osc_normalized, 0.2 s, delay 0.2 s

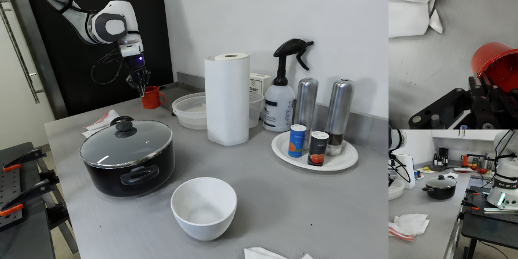R 617 215 129, 5 0 -100, 94 34 5, 4. Camera 262 -668 396, 50 74 -44, 80 -59 -9

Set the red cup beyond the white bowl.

[-0.032, -0.342, 0.102, -0.001, -0.007, -0.028, 1.00]
